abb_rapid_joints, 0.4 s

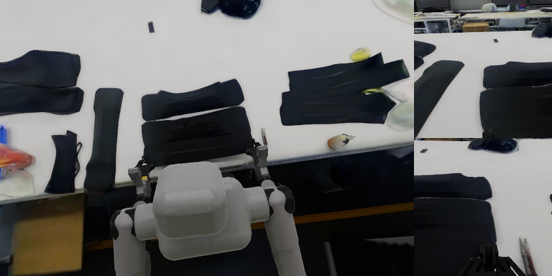R joints -61 9 10 -125 13 -4 2, 284 -279 90, 93 1 -36, 1 -100 -1, 9. L joints 61 10 -1 -125 -9 -5 5, 278 255 91, 93 1 -36, 2 -100 0, 9. Camera 29 -23 1182, 27 -3 -96, -14 -99 -1
T_ROB_R: MoveAbsJ [-61.0,9.1,9.7,-125.0,12.6,-4.2,2.2], vmax, fine, tool0;
T_ROB_R: g_MoveTo 8.9;
T_ROB_L: MoveAbsJ [61.0,10.2,-1.1,-125.4,-8.9,-5.4,4.7], vmax, fine, tool0;
T_ROB_L: g_MoveTo 8.7;

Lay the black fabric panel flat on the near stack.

T_ROB_R: MoveAbsJ [-42.1,13.4,9.1,-127.2,14.9,15.4,-0.4], vmax, fine, tool0;
T_ROB_R: g_MoveTo 0.0;
T_ROB_L: MoveAbsJ [43.9,11.3,-1.5,-128.9,-11.5,13.8,6.4], vmax, fine, tool0;
T_ROB_L: g_MoveTo 0.0;
